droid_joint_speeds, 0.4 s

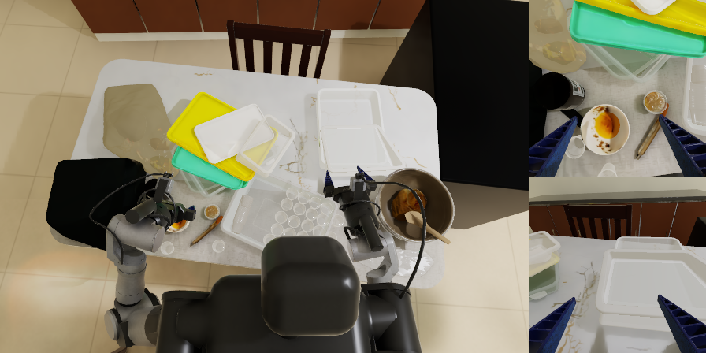R joints 11 -19 4 -135 -11 39 -81, 435 -228 169, 95 13 -27, 13 -99 -2, 103. L joints -2 38 26 -138 52 103 86, 335 325 163, 52 -13 -84, -24 -97 0, 103. Camera 65 44 1204, 32 -1 -95, -2 -100 0

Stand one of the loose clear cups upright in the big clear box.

[-0.13, -0.60, -0.14, -0.14, -0.65, 0.53, 0.04, 0.45, -0.21, 0.36, -0.64, -0.19, 0.06, 0.31, -1.03, 0.45]
